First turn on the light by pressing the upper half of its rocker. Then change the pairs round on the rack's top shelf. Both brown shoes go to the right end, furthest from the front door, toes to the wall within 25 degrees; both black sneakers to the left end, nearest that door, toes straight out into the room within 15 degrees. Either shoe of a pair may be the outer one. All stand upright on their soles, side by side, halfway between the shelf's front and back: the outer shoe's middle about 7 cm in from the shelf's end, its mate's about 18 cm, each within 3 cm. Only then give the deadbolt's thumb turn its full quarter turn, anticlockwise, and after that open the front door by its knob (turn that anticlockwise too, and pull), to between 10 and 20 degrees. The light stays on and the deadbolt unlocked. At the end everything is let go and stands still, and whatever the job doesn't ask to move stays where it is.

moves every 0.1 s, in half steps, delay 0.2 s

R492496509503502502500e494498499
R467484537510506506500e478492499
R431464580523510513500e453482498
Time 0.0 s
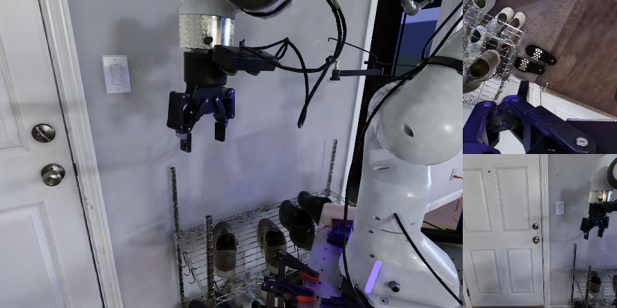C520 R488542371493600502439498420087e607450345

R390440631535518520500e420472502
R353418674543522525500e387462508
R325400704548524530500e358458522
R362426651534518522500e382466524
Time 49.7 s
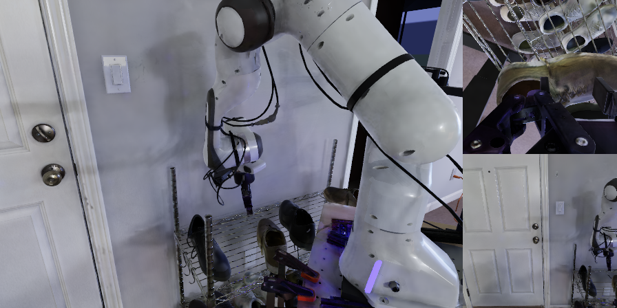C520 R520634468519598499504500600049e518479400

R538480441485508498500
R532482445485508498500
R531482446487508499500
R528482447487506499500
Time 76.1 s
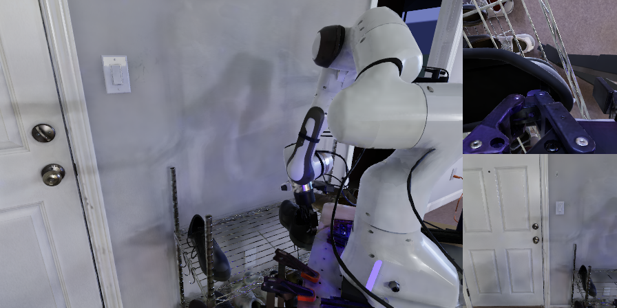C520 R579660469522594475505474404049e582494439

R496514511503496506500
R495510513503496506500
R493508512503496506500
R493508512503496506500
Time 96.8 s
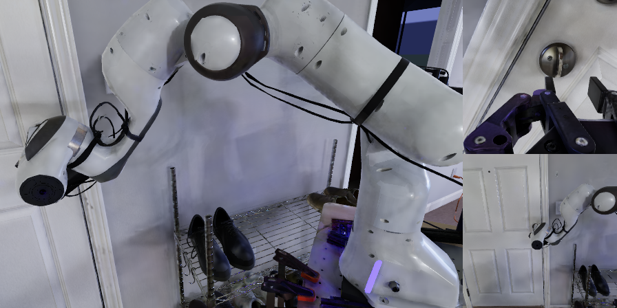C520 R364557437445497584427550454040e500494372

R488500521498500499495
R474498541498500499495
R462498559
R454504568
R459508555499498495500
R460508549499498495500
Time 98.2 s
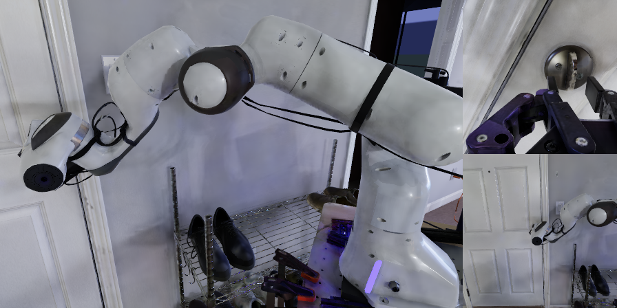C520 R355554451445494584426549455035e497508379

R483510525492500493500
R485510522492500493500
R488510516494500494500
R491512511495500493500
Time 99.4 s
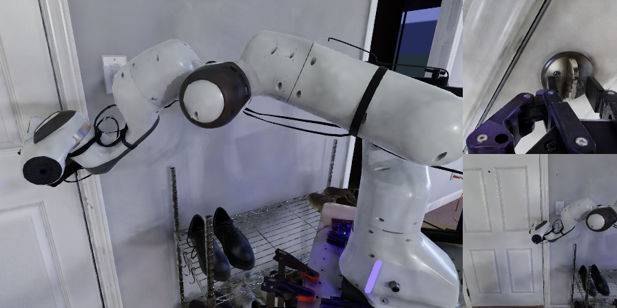C520 R352555455445498584427550453035e497515382

hold
hold
hold
hold
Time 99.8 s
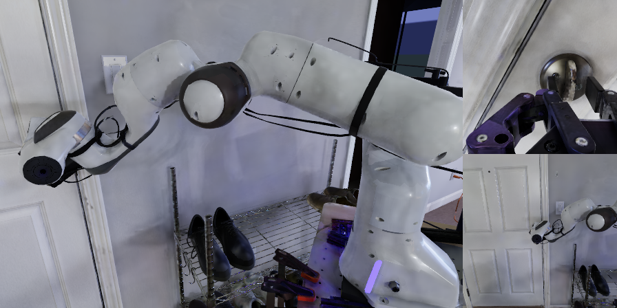C520 R352556455445499583427550453035e497515382

R501500498502500501464
R501500498502500501464
R501500498502500501468
R501498498502500501478
R500498500502502501487
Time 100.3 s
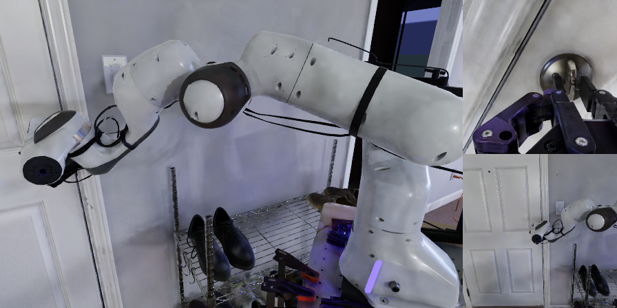C520 R352556455445499583427550453017e497515382

R501498498502500501492
R500498500522502469492
R500498500542502439492
R500498500557504413492
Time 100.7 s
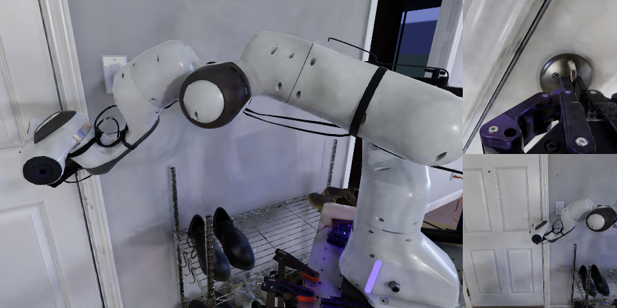C520 R352556455445499583429553454007e497515382

R500498500565504404492
R500498500568504398493
R500498500569504397493
R500498500568504394493
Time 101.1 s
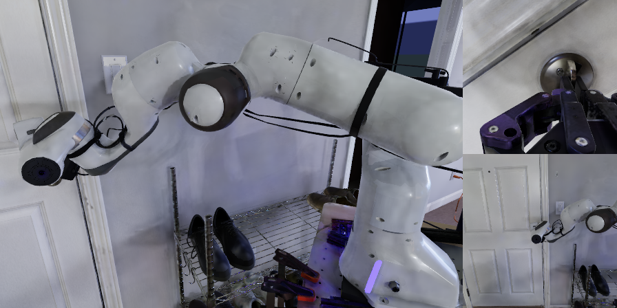C520 R352556455445498584457586473007e496516382

R500498500568504394493
R500498500568504394493
R500498500570504395493
R500498500549502427493
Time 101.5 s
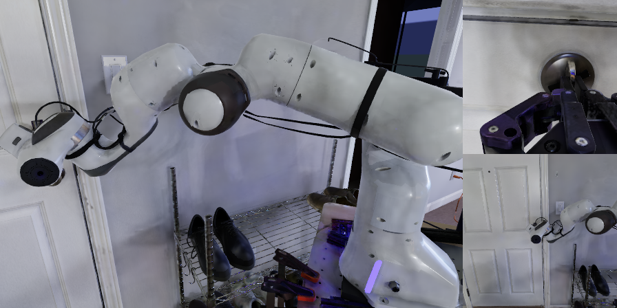C520 R352556455445499584509599507007e496517381

R500498500529502457493
R500498500515502481492
R500498500508500491492
R500498500506500494492
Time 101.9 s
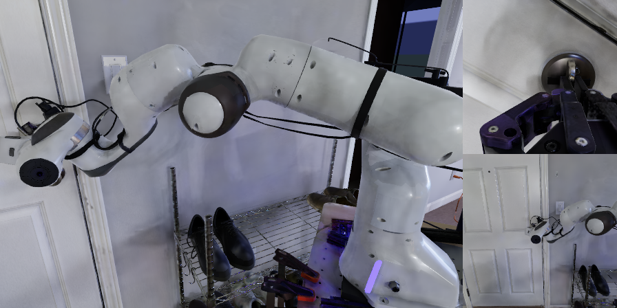C520 R352556455445499584543586529007e496517381

R500498500505500496492
R509498484505500496540
R518498469504500498540
R530500444492494509540
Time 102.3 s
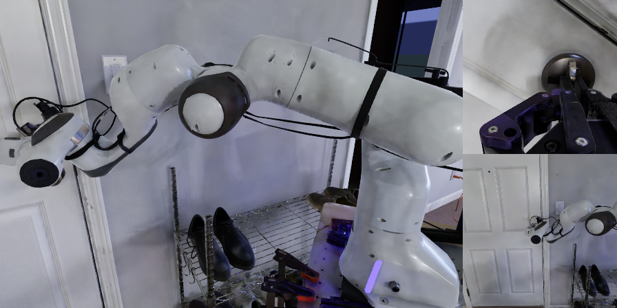C520 R352556455445498584545584531008e496516379

R545498427482490524540
R553510429471484534540
R557528438465482540540
R553554461463480541540
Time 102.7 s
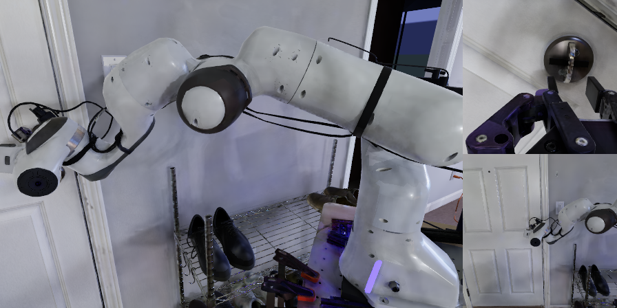C520 R353558447442497581541586532040e496512376

R546574480462480543534
R536584490462478543525
R526588494461478544515
R516588496462478545507
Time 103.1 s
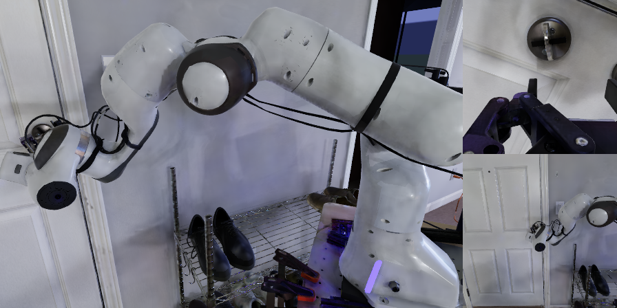C520 R357568440434498575520596520080e496506373

R511592497461478547500
R502592504461478547500
R496590511462478545500
R492562514470482536500
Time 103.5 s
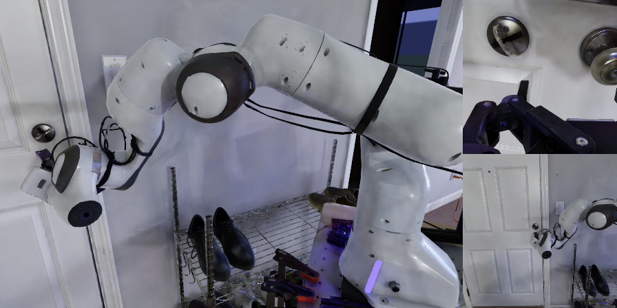C520 R359579439427496569503600508087e496509374

R481538528477486528500
R473518535481490521500
R470508540483492518500
R471510539483494513500
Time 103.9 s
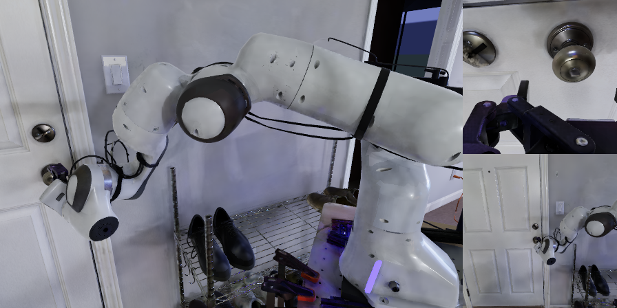C520 R358589442423492563488599498087e495518377

R474514533484494512500
R477514528485494510500
R479512525486494508500
R482510524487494506500
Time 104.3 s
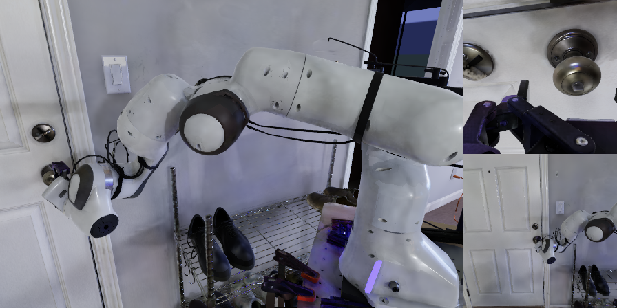C520 R356589446423491563485599496087e496524380

R483508525488496505500
R485508526488496505500
R488508521491496504500
R493508517491498504500
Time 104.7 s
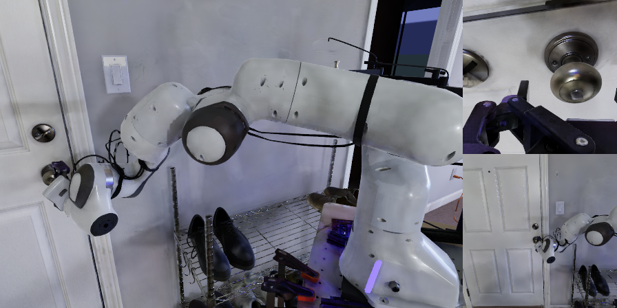C520 R353590449422491562483598494087e496530382

R495508513492498502500
R497506510492498502500
R497506510490498501500
R498506511490498501500
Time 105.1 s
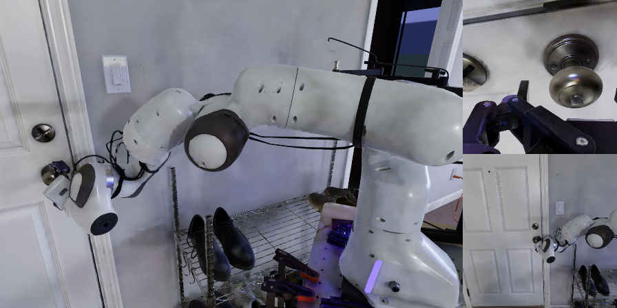C520 R353590450422490562482598494087e497533383

R498504511493498500500
R500502507
hold
R500502496
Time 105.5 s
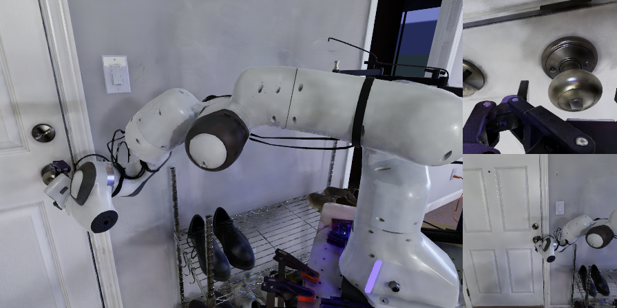C520 R353590452422492562483598491087e497534384

R500502493
R499502495
hold
hold
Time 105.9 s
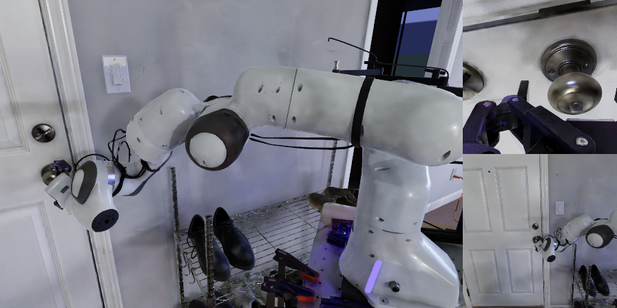C520 R352591452422492562483598491087e498534385

hold
hold
hold
hold
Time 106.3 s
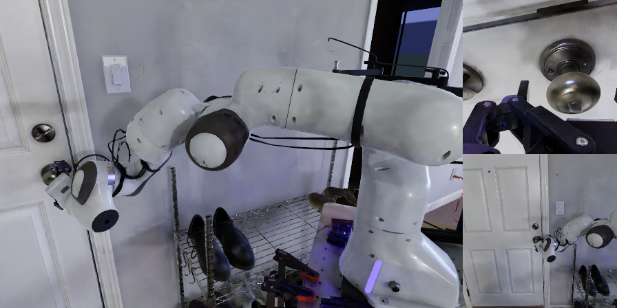C520 R352591451422492562482598490087e498534385

hold
hold
hold
R502498501500500500460
R500500500500500500460
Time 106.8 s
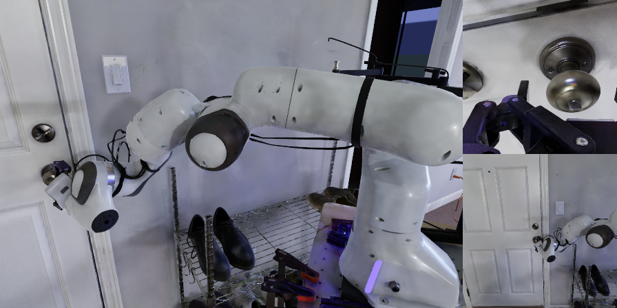C520 R352591451422492562482598490087e498534385

R500500500500500500460
R500500500500500500460
R502500501500500500460
R502500501500500500460
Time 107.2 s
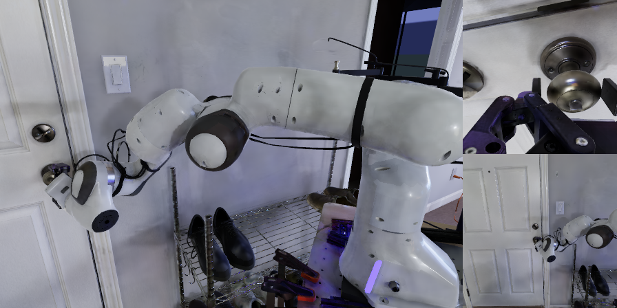C520 R352591451421492561482598490055e498534384

R501498503506500490460
R500498504512500479460
R500500504518500469460
R501500503521502459490
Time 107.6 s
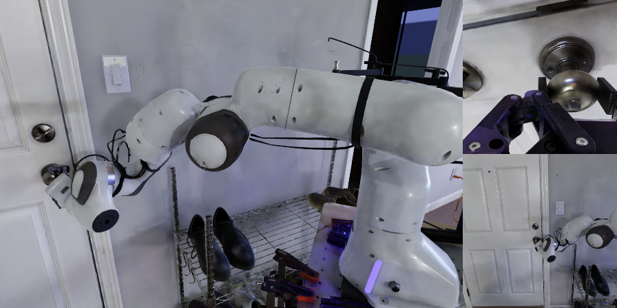C520 R352591451421493561483598490054e498534385

R502500501523502456490
R502500501523504456490
R503500499523504456490
R503500499523504456490
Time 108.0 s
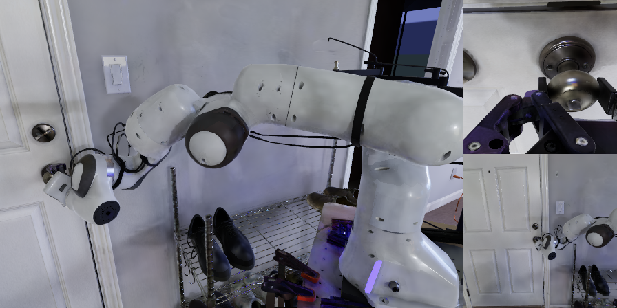C520 R352591452420500560499600499054e497532385

R503500499523502456490
R502500501523502456490
R502500501523502456490
R502498501523502456490
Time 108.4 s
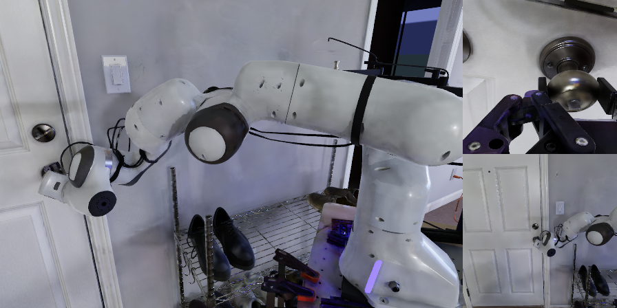C520 R352592451421508561518598510054e497530386

R502498501522500457490
R502498501522500457490
R502498501522500457490
R502498501522500455490
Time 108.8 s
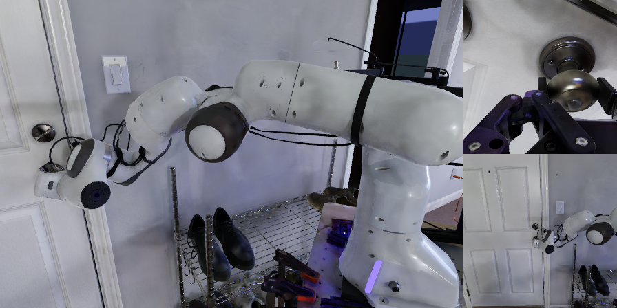C520 R352592451424517563539590521054e498530387

R502498501522500455490
R502498501521500456490
R503498499521500456490
R503498499520500458490
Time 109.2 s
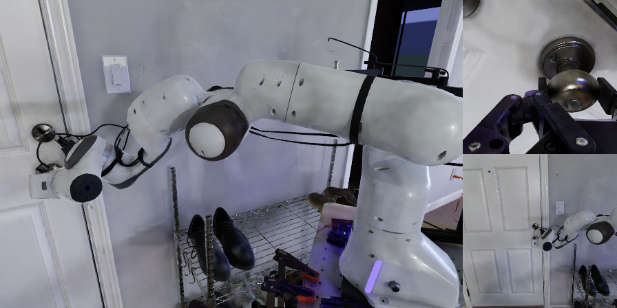C520 R353592451428524565554579530054e498530387

R507498492514502469490
R509496484508504479490
R516496468505506487490
R525496452502508489490
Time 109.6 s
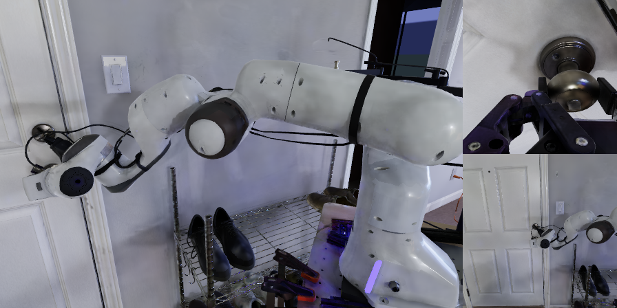C520 R353593451432530567565567536054e498529388

R533496431500512496490
R539496416495512501490
R542496407488512516490
R544496400481512528490
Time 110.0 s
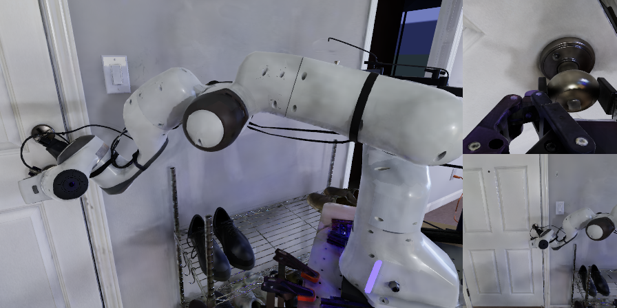C520 R355592447436529571568565535054e497523384

R541494397476510537490
R542494395476510542490
R540494394475508543490
R539494393477508544490
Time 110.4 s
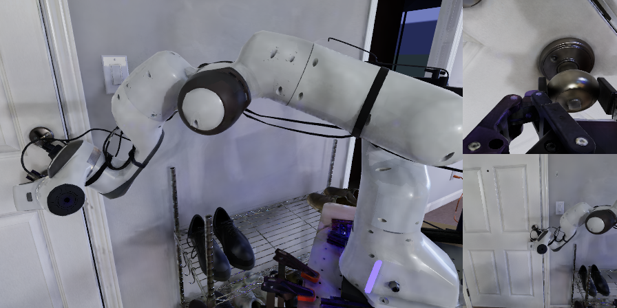C520 R358592439435524572559576527054e496515378

R536494394478508545490
R535494395478508545490
R532494396480506546490
R531494398482506547490
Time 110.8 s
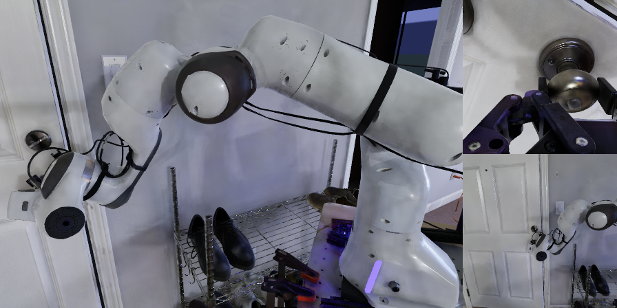C520 R363592429435516574540590515054e496509371

R528494399483506546490
R527494400485506547490
R520494421489502531490
R519494428493502528490
